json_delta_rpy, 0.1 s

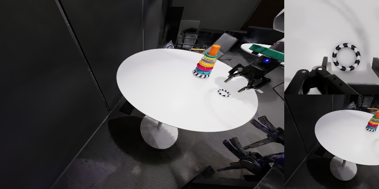R 468 -95 50, 10 50 -86, 98 -19 1, 78. Camera 348 501 364, 62 -30 -73, -43 -90 1

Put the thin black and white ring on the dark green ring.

{"arm": {"position": {"x": 0.3, "y": 1.6, "z": -4.3}}}
